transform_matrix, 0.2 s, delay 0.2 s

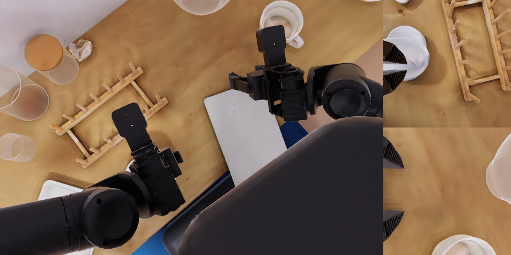R 278 -245 41, 50 -7 -86, -36 -92 -14, 59. L 242 57 124, 21 -4 -98, -24 -97 -1, 8. Camera 159 24 887, 12 -9 -99, -63 -78 0
right matrix: 0.788 -0.363 0.498 0.278 -0.381 -0.922 -0.069 -0.245 0.484 -0.135 -0.864 0.041; gripper: 0.059
left matrix: 0.948 -0.242 0.208 0.242 -0.239 -0.970 -0.039 0.057 0.211 -0.013 -0.977 0.124; gripper: 0.008

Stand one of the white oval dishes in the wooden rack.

right matrix: 0.787 -0.363 0.499 0.278 -0.381 -0.922 -0.069 -0.245 0.485 -0.136 -0.864 0.040; gripper: 0.060
left matrix: 0.947 -0.238 0.215 0.224 -0.258 -0.963 0.072 0.045 0.190 -0.123 -0.974 0.108; gripper: 0.023
